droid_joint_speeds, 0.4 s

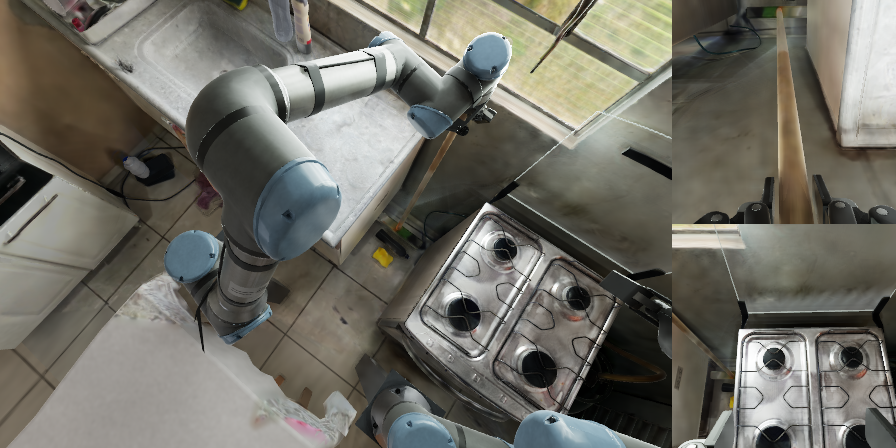R joints -71 -54 -111 -77 81 16, 379 -355 1340, 49 0 -87, 1 -100 1, 87. L joints -102 -118 -87 -44 93 -192, 702 24 1076, 36 -3 -93, 1 100 -3, 30. Camera 91 -25 1821, 22 17 -96, 61 -79 0

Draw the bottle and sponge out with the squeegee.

[0.00, 0.00, 0.00, 0.00, 0.00, 0.00, 0.00, 0.00, -0.01, -0.02, 0.02, 0.00, 0.00, 0.99]
